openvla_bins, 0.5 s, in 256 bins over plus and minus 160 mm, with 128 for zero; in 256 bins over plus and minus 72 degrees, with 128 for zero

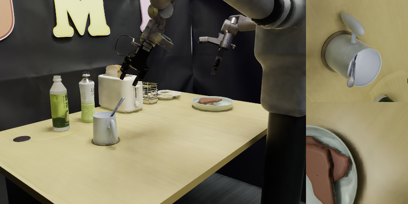R 329 -162 1577, -35 94 -1, 6 3 100, 45. L -82 -78 999, -44 90 -3, -78 -40 -49, 44. Camera 377, -1 -97 -24

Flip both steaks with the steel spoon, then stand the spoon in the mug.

done
